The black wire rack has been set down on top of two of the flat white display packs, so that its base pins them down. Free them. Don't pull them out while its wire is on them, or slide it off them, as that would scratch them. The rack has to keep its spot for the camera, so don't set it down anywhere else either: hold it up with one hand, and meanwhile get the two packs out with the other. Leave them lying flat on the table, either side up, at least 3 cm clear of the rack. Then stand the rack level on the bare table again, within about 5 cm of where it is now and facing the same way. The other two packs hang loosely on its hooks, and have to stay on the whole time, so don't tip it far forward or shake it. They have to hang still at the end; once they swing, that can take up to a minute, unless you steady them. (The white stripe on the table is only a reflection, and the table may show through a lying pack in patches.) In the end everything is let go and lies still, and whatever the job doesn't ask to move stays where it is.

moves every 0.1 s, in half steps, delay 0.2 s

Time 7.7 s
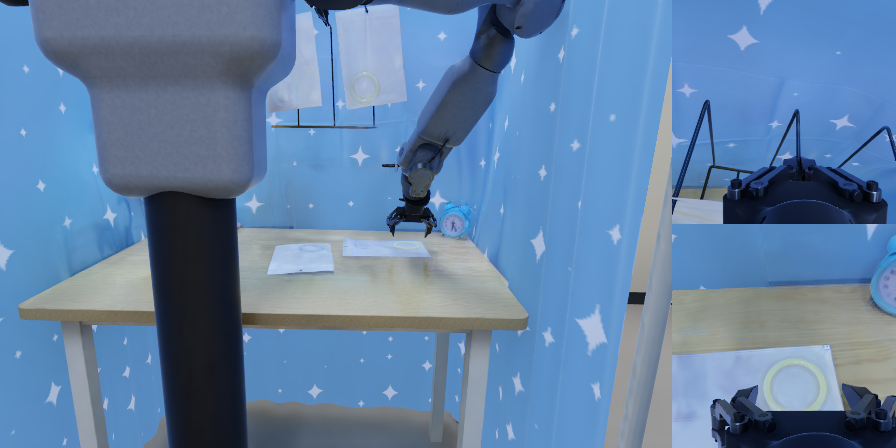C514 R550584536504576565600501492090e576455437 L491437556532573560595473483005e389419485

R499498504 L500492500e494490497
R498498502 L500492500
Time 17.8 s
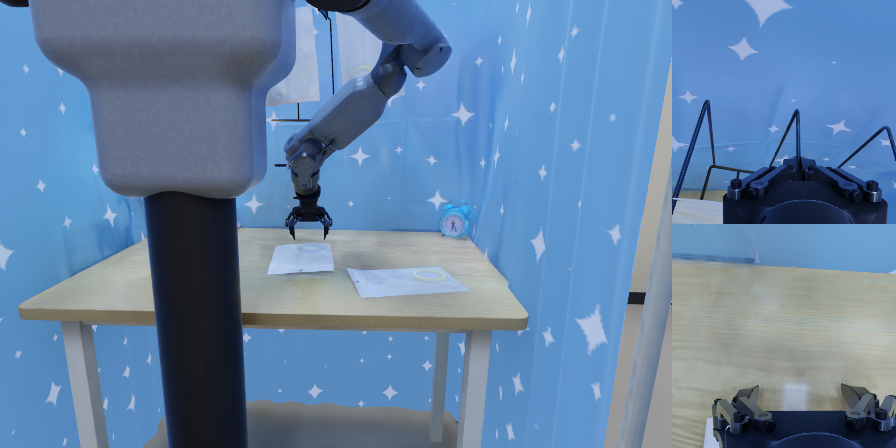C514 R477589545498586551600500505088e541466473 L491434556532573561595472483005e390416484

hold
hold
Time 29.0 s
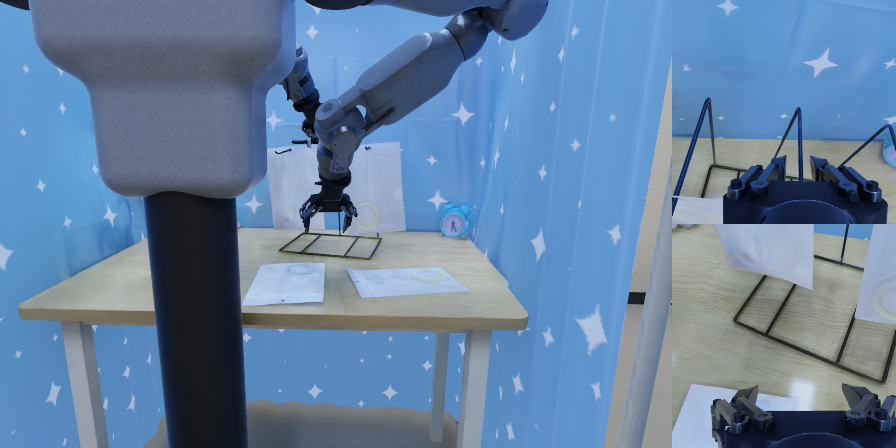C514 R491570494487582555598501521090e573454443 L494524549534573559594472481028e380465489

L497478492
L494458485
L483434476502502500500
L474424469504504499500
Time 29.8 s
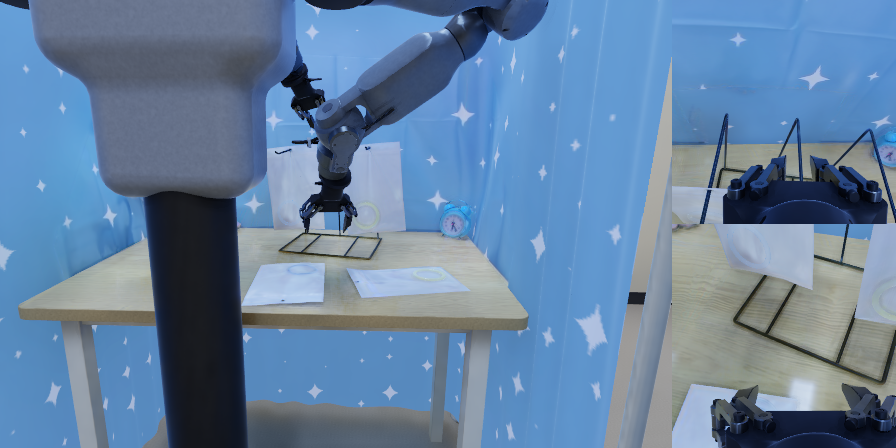C514 R491570494487582555598501521090e573454443 L486507542536572560593474476028e370458488

L481476480504506501500
L493492493
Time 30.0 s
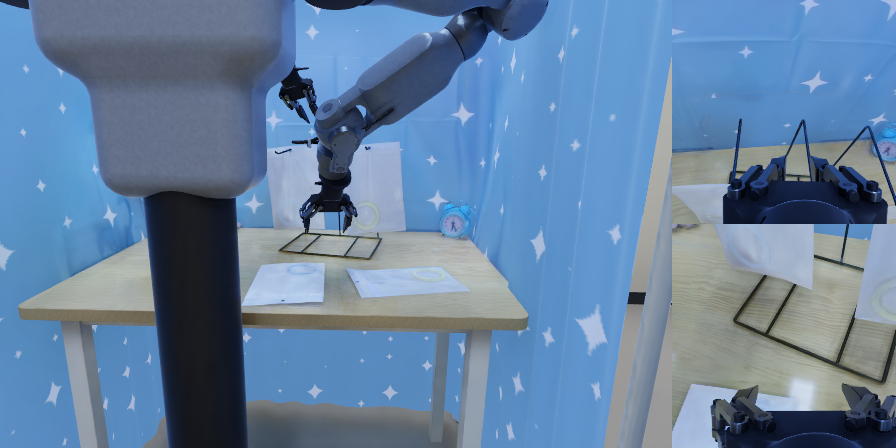C514 R491570494487582555598501521090e573454443 L481501539538570560593475471028e364456486

hold
hold
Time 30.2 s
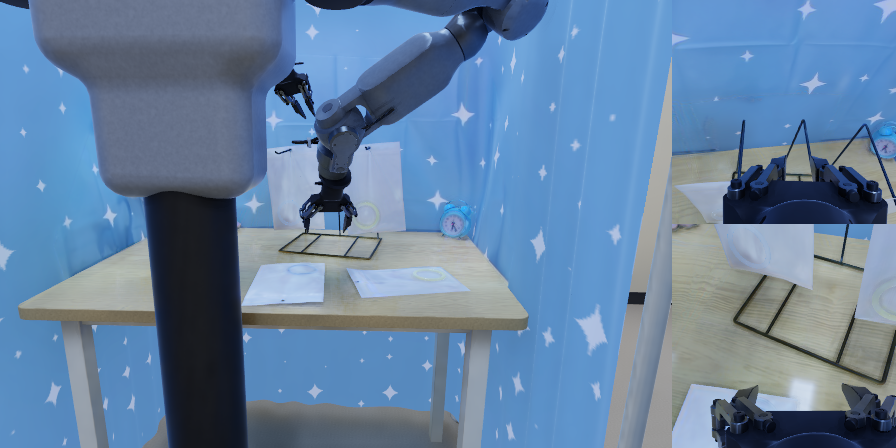C514 R491570494487582555598501521090e573454443 L479499538538570561592476469028e361455485

hold
hold
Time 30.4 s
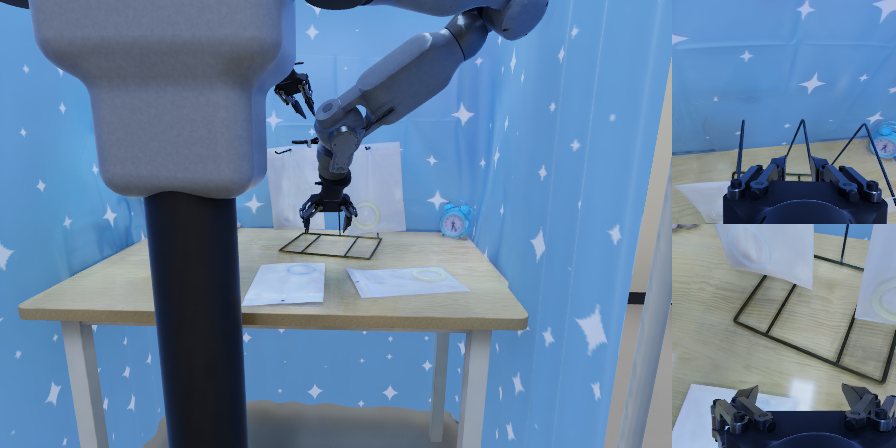C514 R491570494487582555598501521090e573454443 L480499537538570561592476469028e361455485

hold
hold
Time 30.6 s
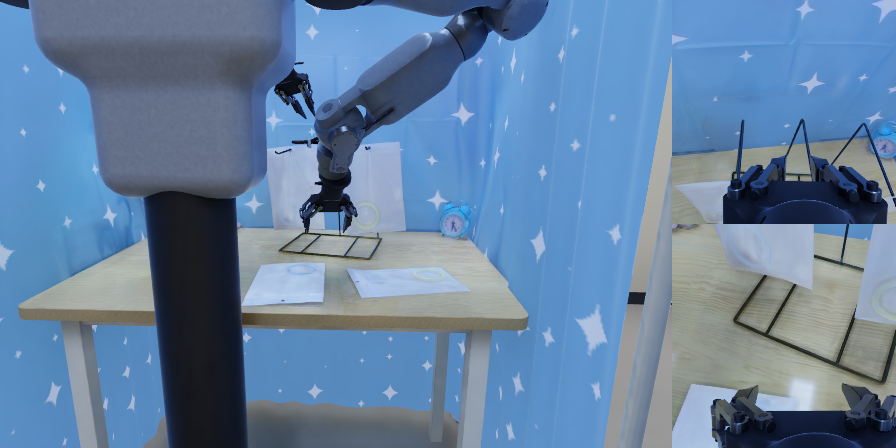C514 R491570494487582555598501521090e573454443 L480499537538570561592476469028e361455485

hold
hold
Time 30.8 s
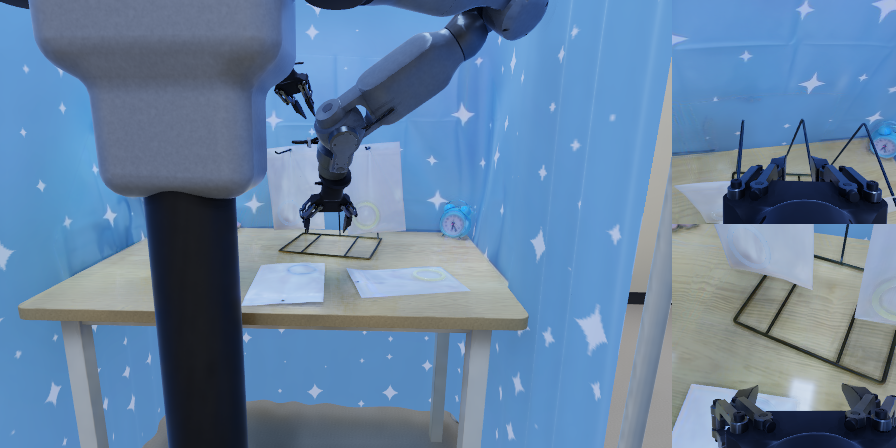C514 R491570494487582555598501521090e573454443 L480499537538570561592476469028e361455485

hold
hold
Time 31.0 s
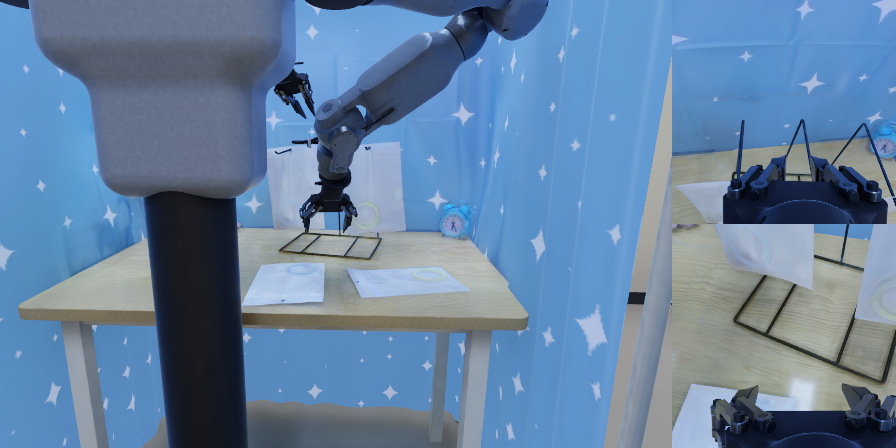C514 R491570494487582555598501521090e573454443 L480499537538570561592476469028e361455485

hold
hold
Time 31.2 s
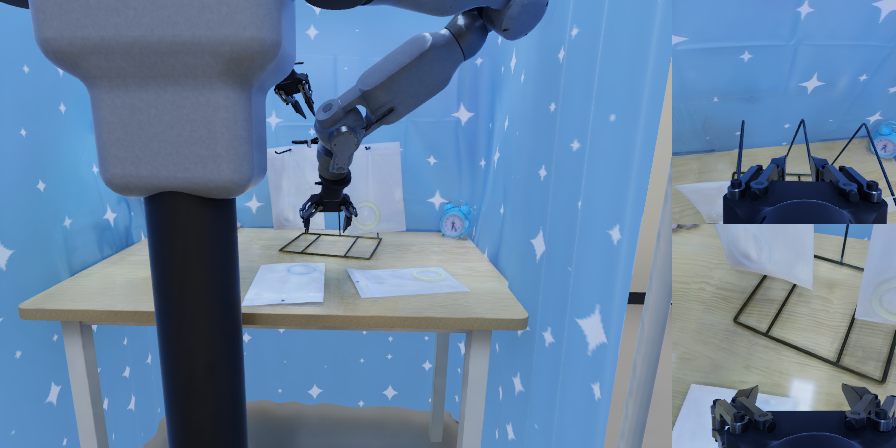C514 R491570494487582555598501521090e573454443 L479499537538570561592476469028e361455485

hold
hold
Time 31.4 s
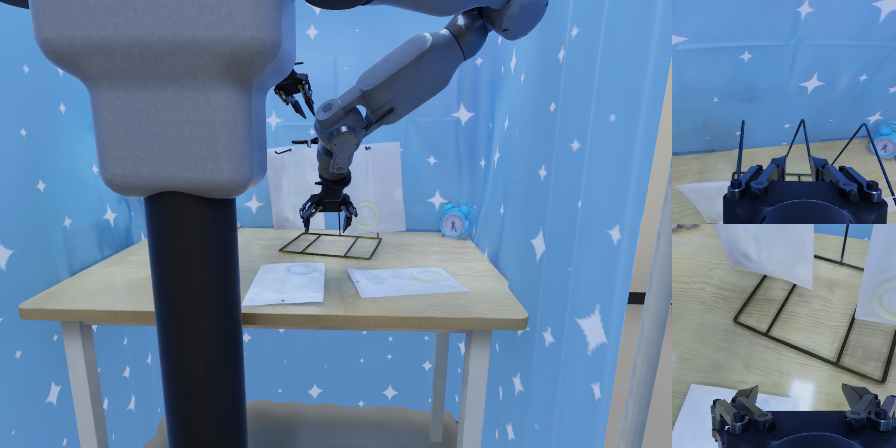C514 R491570494487582555598501521090e573454443 L479499537538570561592476469028e361455485

done
